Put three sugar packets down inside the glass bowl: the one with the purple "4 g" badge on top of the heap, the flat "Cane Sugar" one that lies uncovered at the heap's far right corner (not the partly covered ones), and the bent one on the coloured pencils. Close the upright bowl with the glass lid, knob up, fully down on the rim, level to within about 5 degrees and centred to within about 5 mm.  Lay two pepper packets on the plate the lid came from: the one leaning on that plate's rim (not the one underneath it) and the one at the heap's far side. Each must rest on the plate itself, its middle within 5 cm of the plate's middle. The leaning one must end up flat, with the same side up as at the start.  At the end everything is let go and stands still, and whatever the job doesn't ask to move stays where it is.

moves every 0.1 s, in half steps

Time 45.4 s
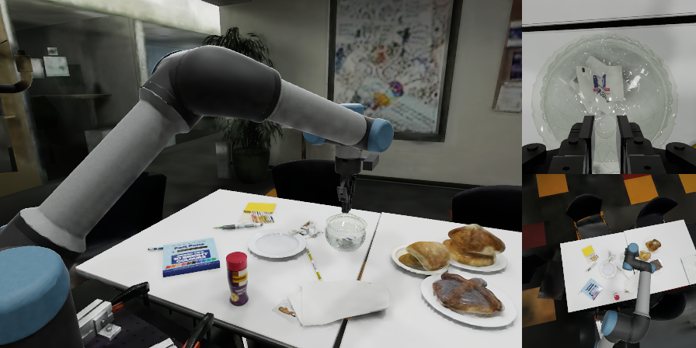C517 R562598479501600500452501412014

hold
R497506500
R496514498
R496522498
R497522500
R498522501
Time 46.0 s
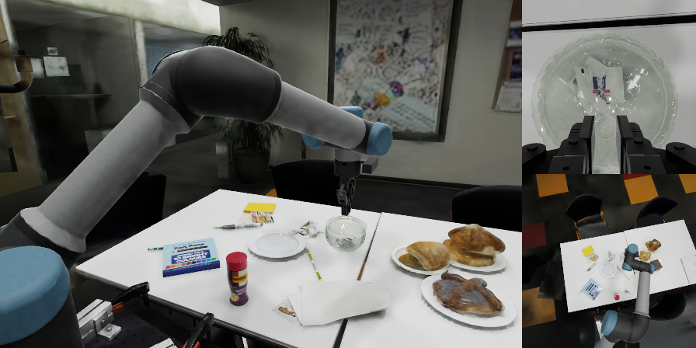C517 R561600479501600501452501412014

R497522500
R497518500
R497514500
R497512500
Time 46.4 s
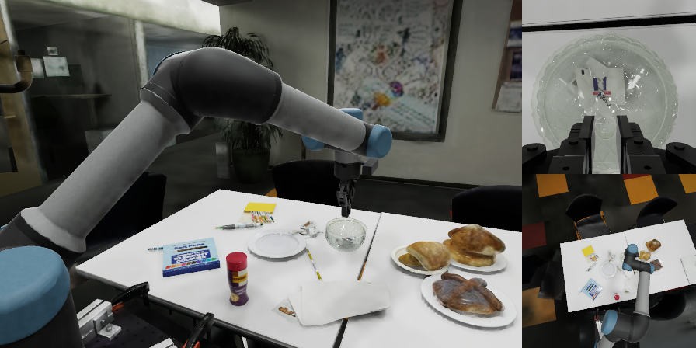C517 R561601479501600501452501412014

R497512500
R497512500498500501522
R497510500498500501522
R499506498498500501522
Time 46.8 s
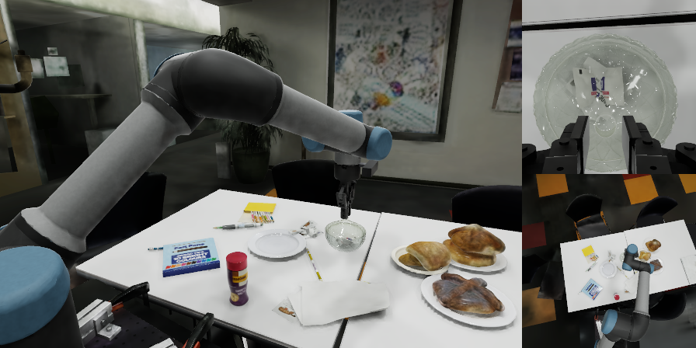C517 R561603479501600500452501412029

R500502500500500500514
hold
hold
hold
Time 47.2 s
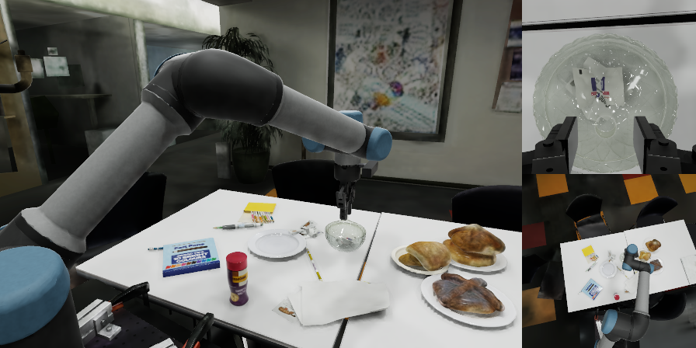C517 R561603479501600500452501412036

hold
R499490498
R499480498
R488460514
R479446528
R452452563503506498528
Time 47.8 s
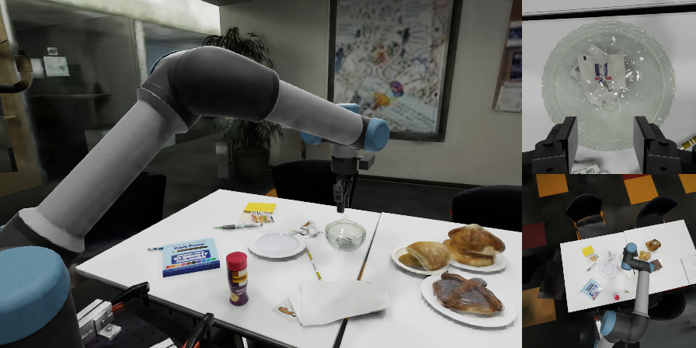C517 R558597482501600500452500412037

R433470587508514494528
R417500606514526489528
R415522608518532487515
R423552597519536486500
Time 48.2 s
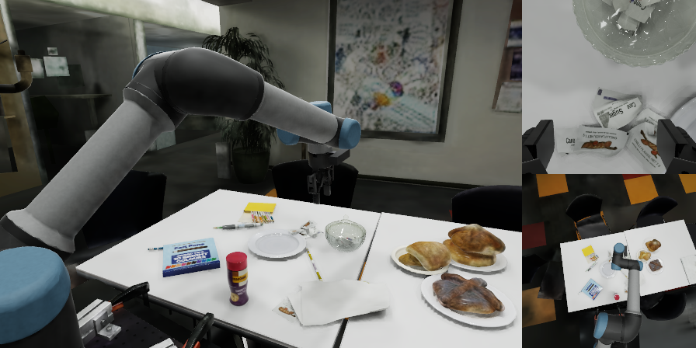C517 R546597498506600507441509420065

R433572587518534487500
R449578565513526490500
R458568551508516494500
R471548531503506498500
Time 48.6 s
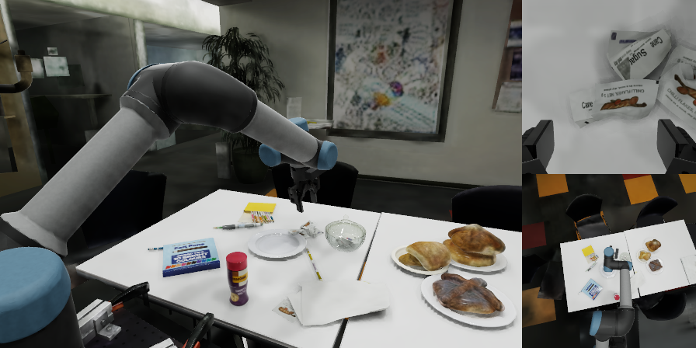C517 R535610513515598514429521433065

R481534522
R492516509
R498508504
hold
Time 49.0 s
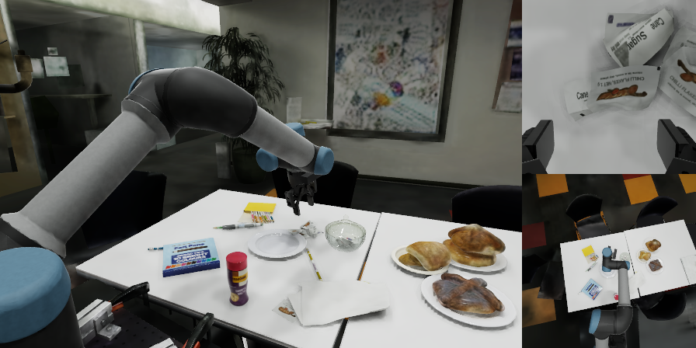C517 R533613515515598514429521433065

hold
R500510500
R500518500
R499540498498502501500
R499556498
R499560498
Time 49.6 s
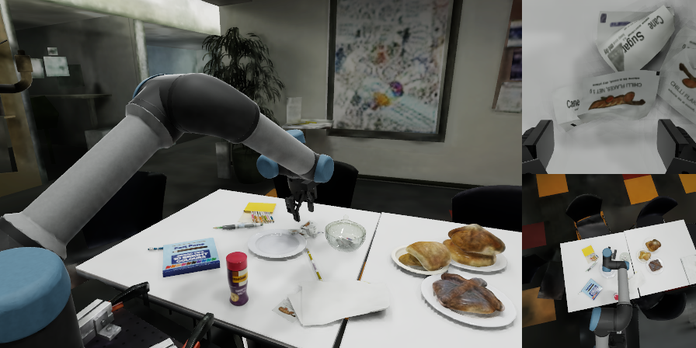C517 R533620515515598514428520433065

R500550500
R500534500
R499524498
R499512498
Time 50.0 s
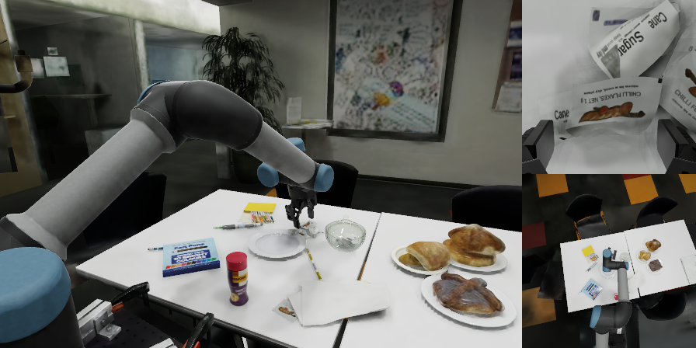C517 R533626515515598514428520433065

R499506498
R500504500
hold
R500502500500502500493
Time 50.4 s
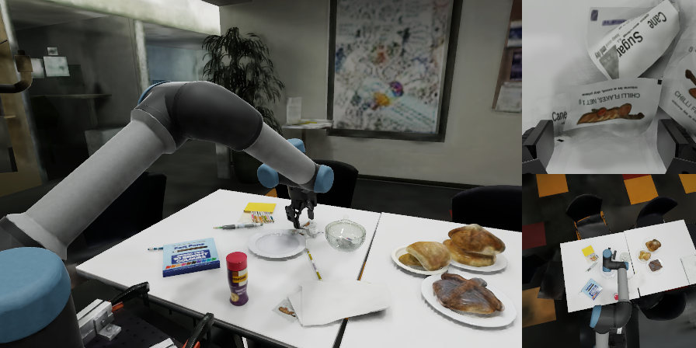C517 R533626515515598513428520433065

R500500500500502500493
R498500501500500500480
R498502501500500500486
R500502500500500500487
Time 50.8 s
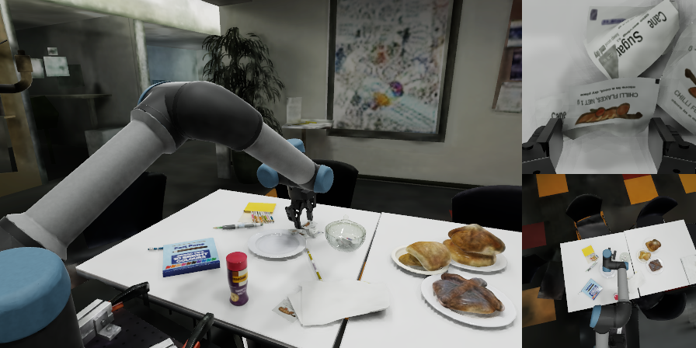C517 R533626515515598513428520434053

R500500500500500500491
R500500500500500500492
R500500500500500500492
R500492500
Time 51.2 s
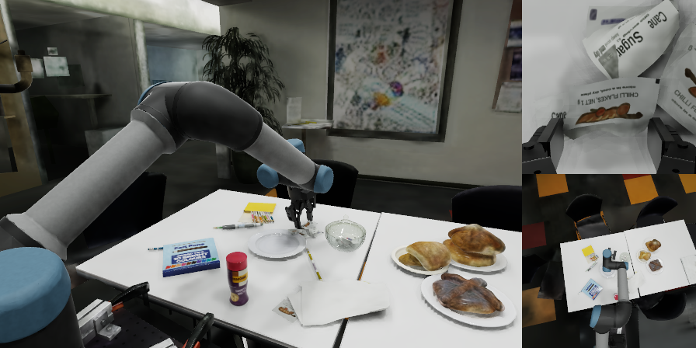C517 R533626515515598513428520434052

R500482500
R499458498
R499436498
R470426480
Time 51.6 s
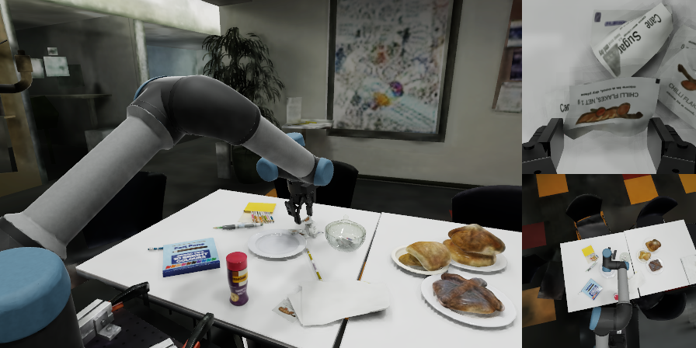C517 R533621514515598513428520434052

R444430462
R414452442
R407474435
R398492429
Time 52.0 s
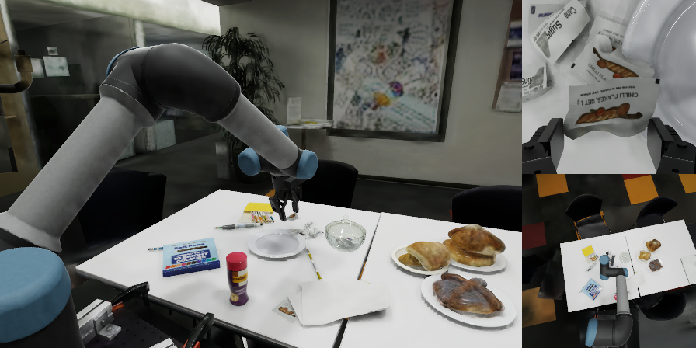C517 R517614503515598513428520434052

R399496431
R413508440
R427520449
R455520469
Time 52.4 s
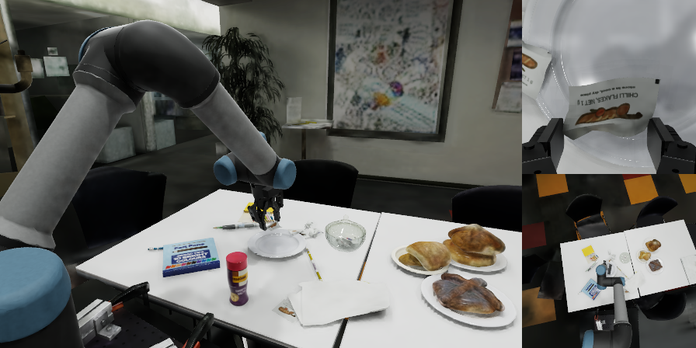C517 R503616493515598513428520434052

R470514480
R490502493
R496498498
R501492502
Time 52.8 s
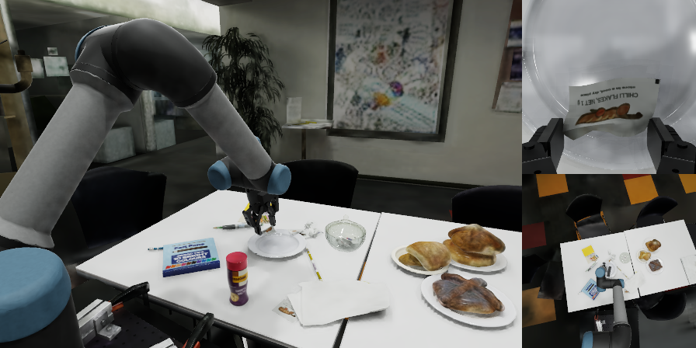C517 R499619491515598513428520434052

R501492502
R501494502
R500494500
R500496500
hold
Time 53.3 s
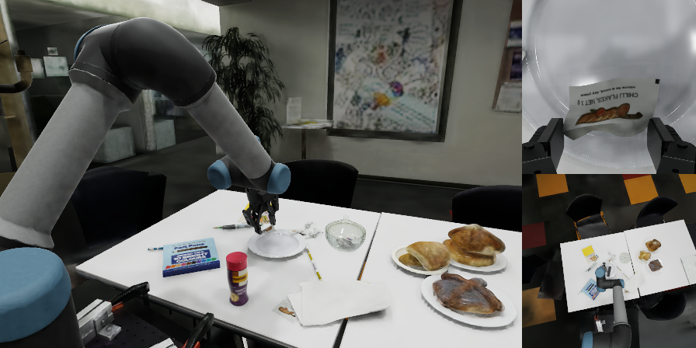C517 R499618491515598513428520434052

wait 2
R501506502
R501512502
R501526502
R501534502
R500534500
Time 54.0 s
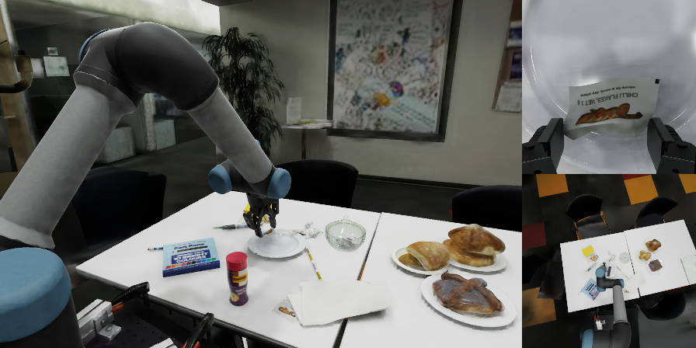C517 R500622491515598514428521434052

R500526500
R500514500
R499510498
R499506498500500500514
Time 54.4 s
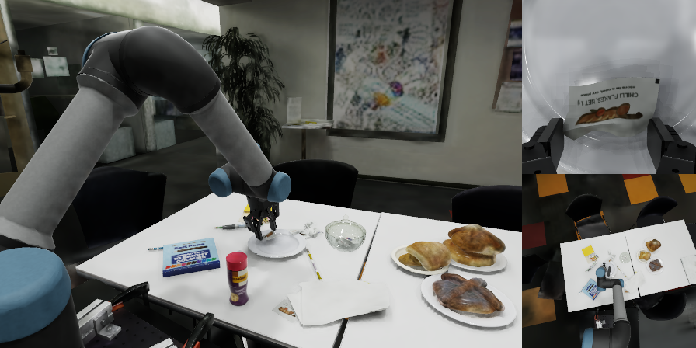C517 R500624491515598514428521434052

R499506498500500500510
R500506500500500500510
R499506498
R499504498
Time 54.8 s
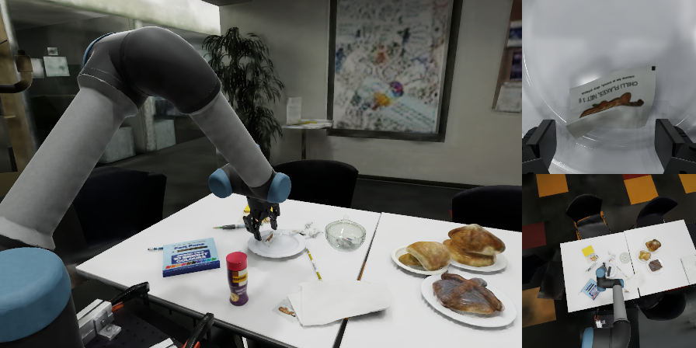C517 R500624491516598514428521434062

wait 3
R500492500
R500480500
R503452500
R507428502
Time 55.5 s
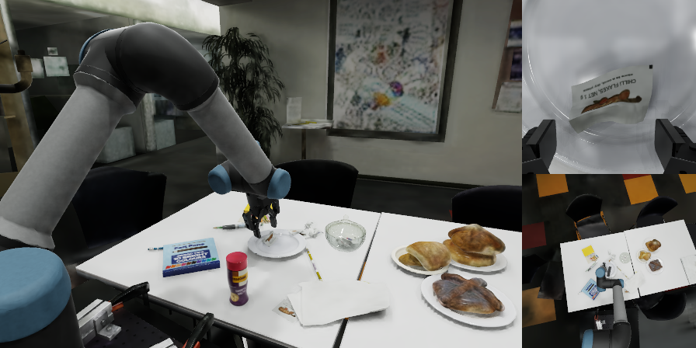C517 R500620491515598513428520434062

R523424511492484499500
R536436515483466498500
R549462519472446496500
R550482517466438495500
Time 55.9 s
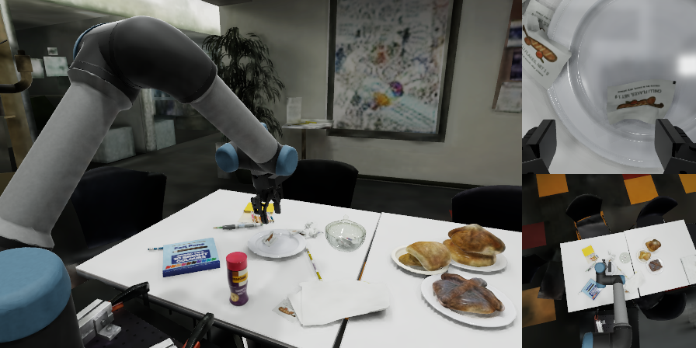C517 R506610493515599505445512417062

R552500519464434495500
R550502520464434495500
R552508519468440497500
R553512521470444497500
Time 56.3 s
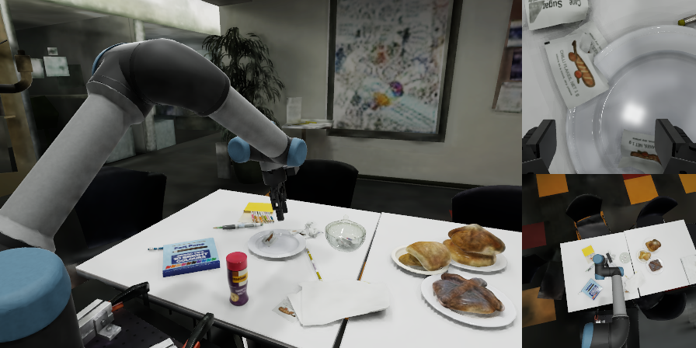C517 R515611497519598490483493402062

R543514518483468498500
R534512512492486499500
R516506505
R510502503
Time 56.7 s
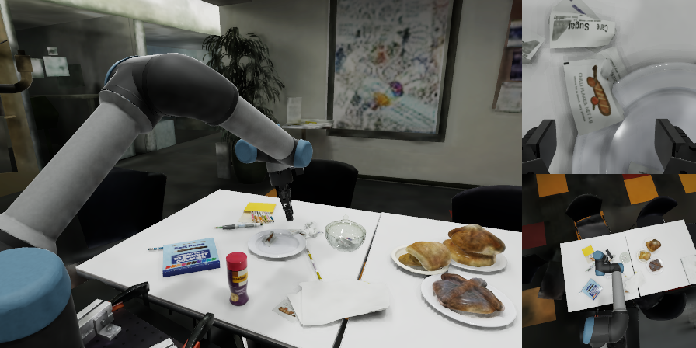C517 R520613499521597486493487401062

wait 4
R502508499
R503516498
R503538498
R503554498
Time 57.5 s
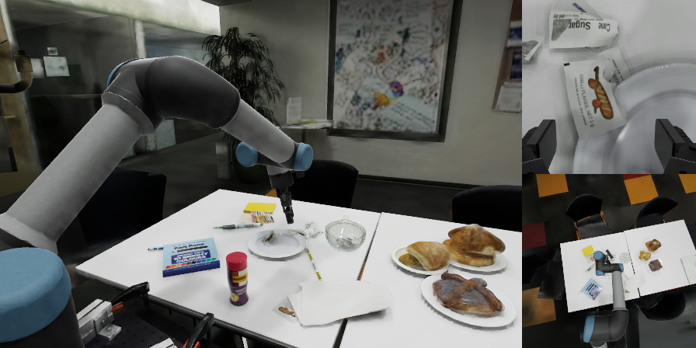C517 R520617499521597486493487401062

R500558497
R500548497
R500534497
R500524497
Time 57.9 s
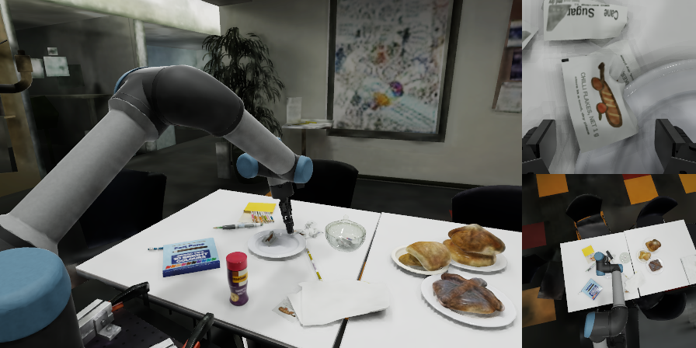C517 R520624499521597486493487401062

R500512497
R500506497
hold
hold
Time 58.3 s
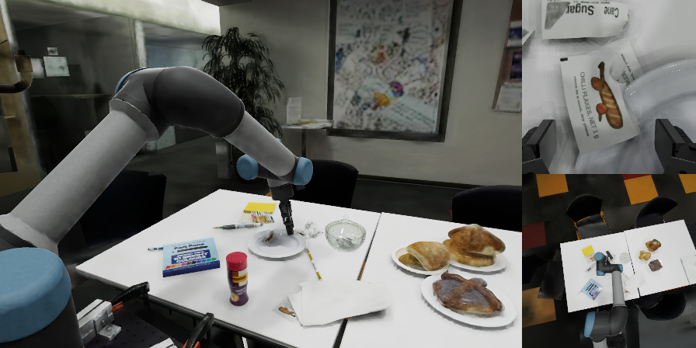C517 R520625499521597486493487401062

R502502499500502500482
R502502499500502500482
R500502500500502500470
R500500500500500500485
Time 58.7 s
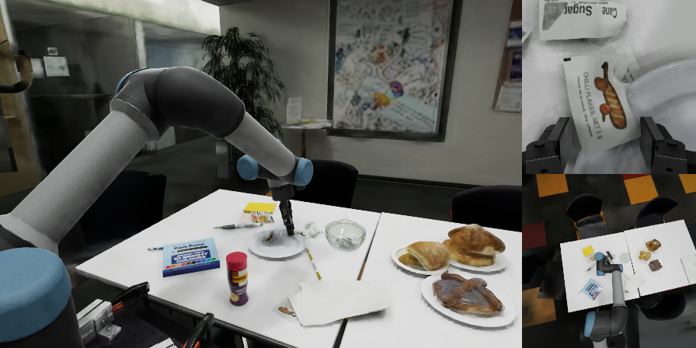C517 R521626499521597486492487401041

R500500500500500500488
R500500500500500500492
R500500500502500499493
R500500500500500500493
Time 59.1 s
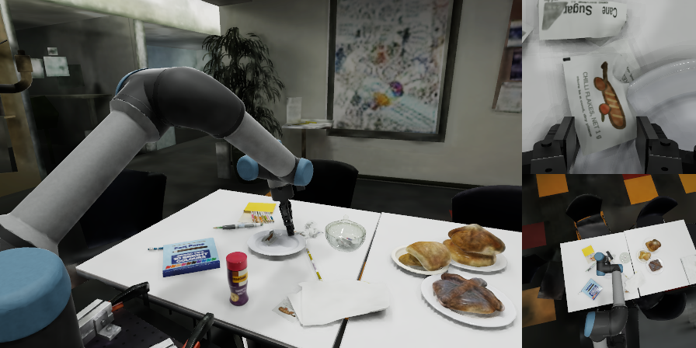C517 R521626499521597486492487401038

hold
hold
hold
hold
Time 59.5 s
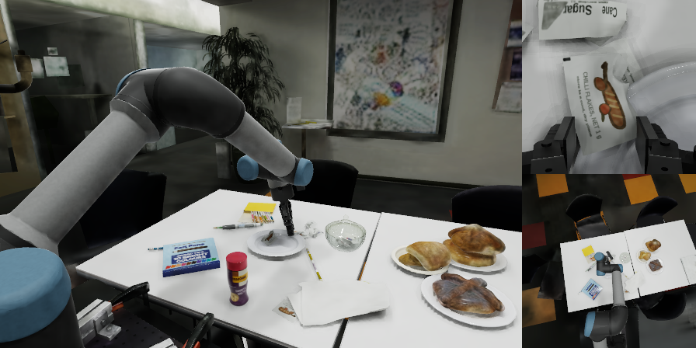C517 R520626499521597486492487401037

hold
R500490500
R500482500
R500460500
R499442498
R488430474502478503490
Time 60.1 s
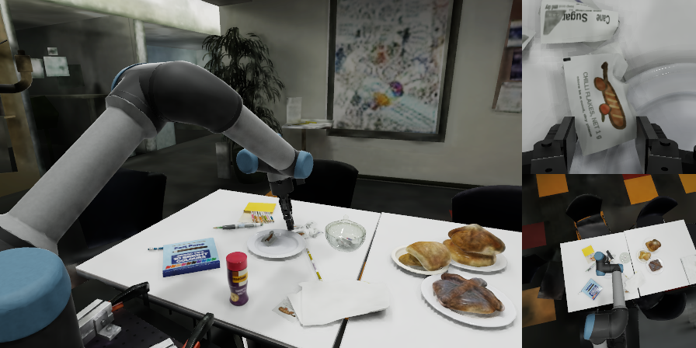C517 R520619498520597486494487401037

R477432449505456506490
R464458422506436511490
R462484411506430511490
R462514416503440510490
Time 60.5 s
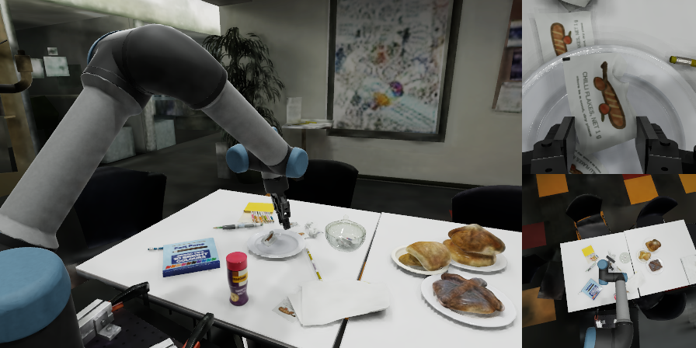C517 R515614486518598495526490404037

R469522428503452508490
R478522454501476504490
R486516468501488502490
R494506489
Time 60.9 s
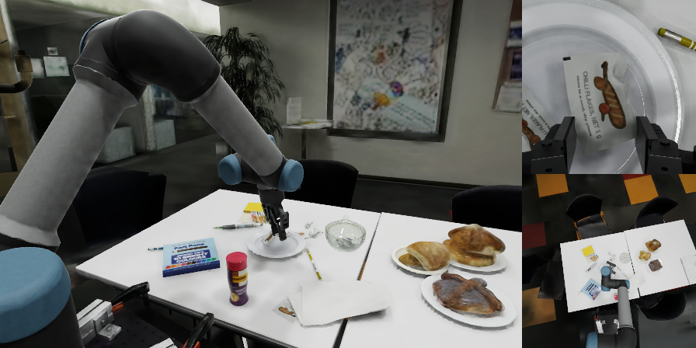C517 R510618475515599499546492412037

R499500496
R501496502
R501496502
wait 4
R500508503
R497516502
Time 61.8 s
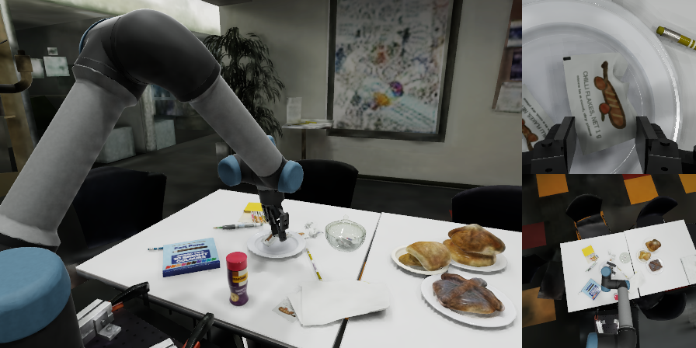C517 R510618475515599499547492412037

R495532504
R492542503
R492542503
R493532500
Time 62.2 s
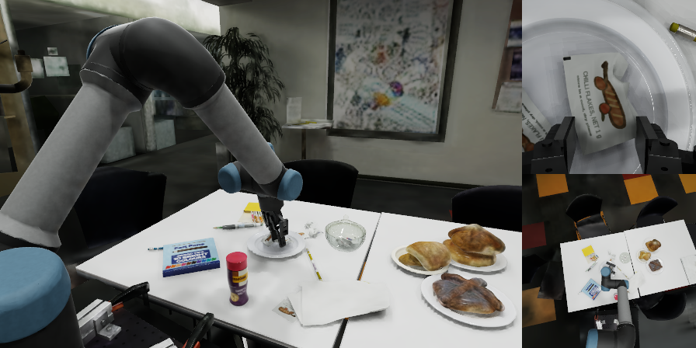C517 R509624476516599500547492412037

R494518499
R496512498
R496510498500500500514
R496510498500500500510
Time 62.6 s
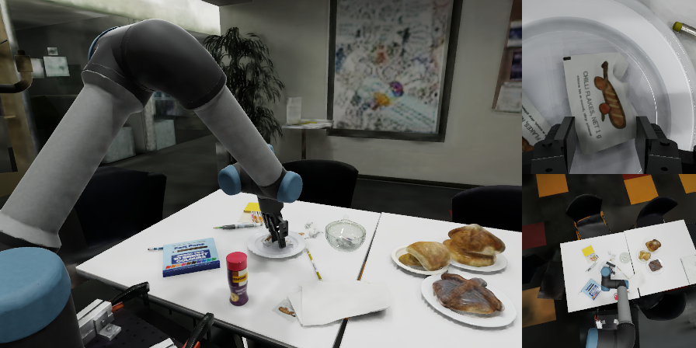C517 R509625476516599500547493412041

R496510498498500501510
R496506498
R497504500
hold
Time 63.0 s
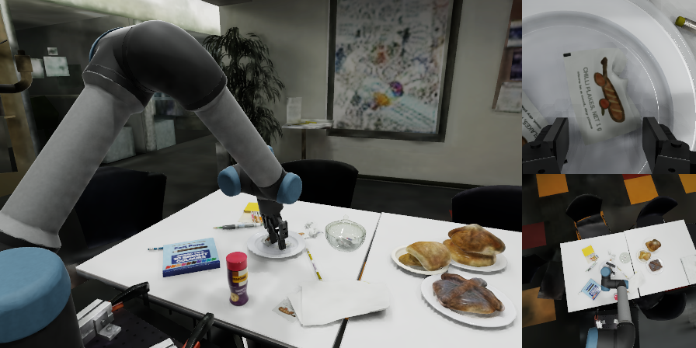C517 R509626476515599499547492412047

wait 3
R500488500
R500476500
R499442498501500504538
R498418497502500509538
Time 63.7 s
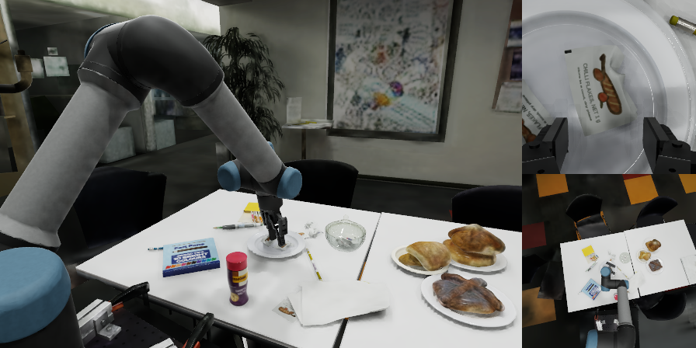C517 R508620476513599499547493412054

R493400490503500518537
R491400484502500523524
R494422485502500519512
R497446490503500510500
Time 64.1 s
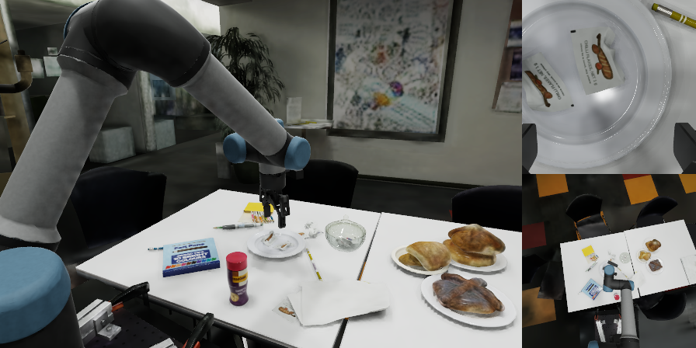C517 R506606473501600500547499412085

R502474496
R502484499
R503492500
R503494500
R504494499
R503494500
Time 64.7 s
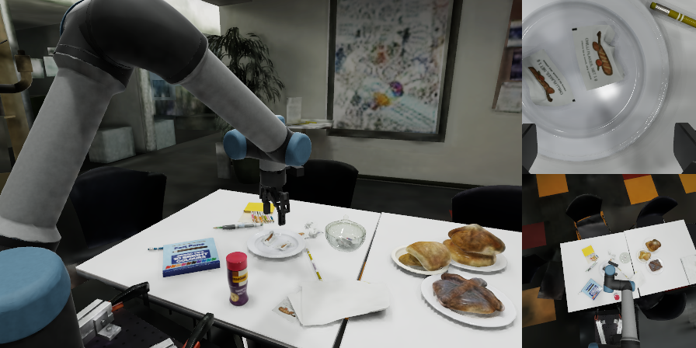C517 R506604473500600500547500412085

R502494499
hold
hold
hold
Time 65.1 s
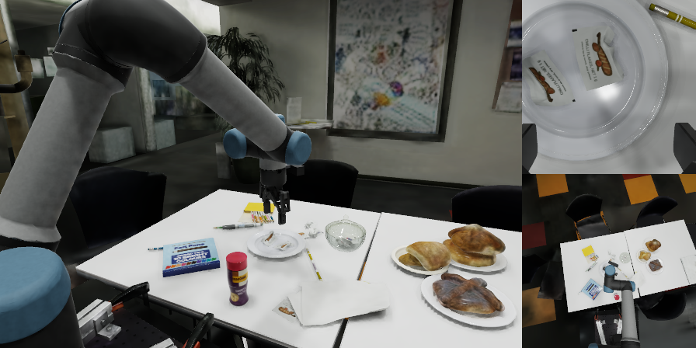C517 R506603473500600501547500412085

hold
hold
hold
hold
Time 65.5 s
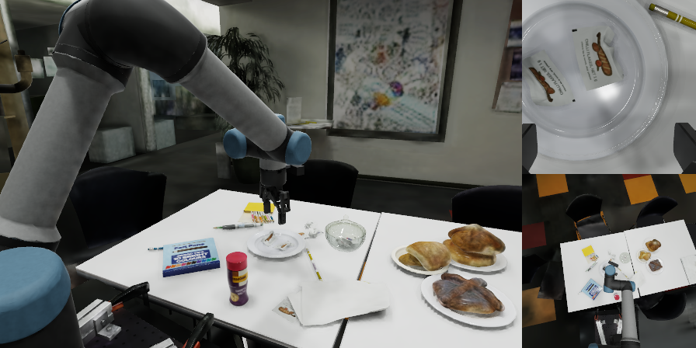C517 R506603473500600501547500412085

hold
hold
hold
hold
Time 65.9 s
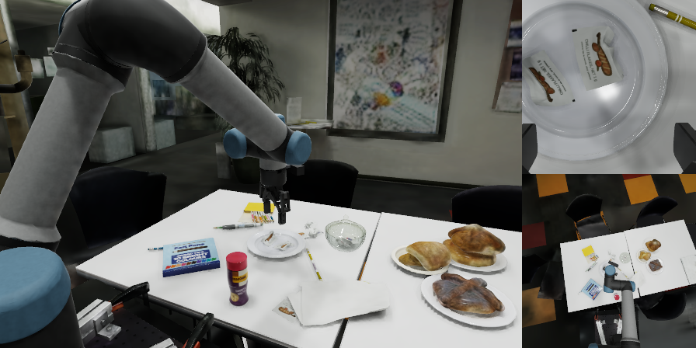C517 R506603473500600501547500412085

hold
hold
hold
hold
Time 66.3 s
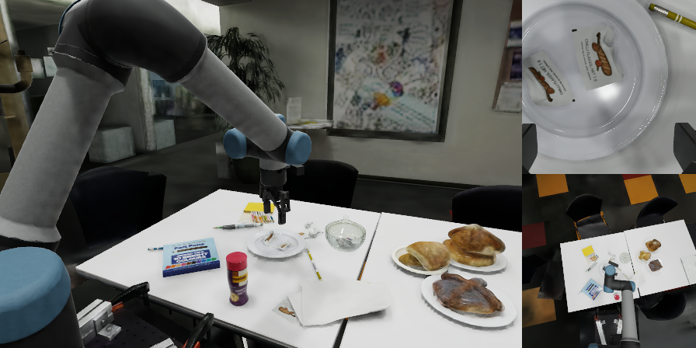C517 R506603473500600501547500412085

done
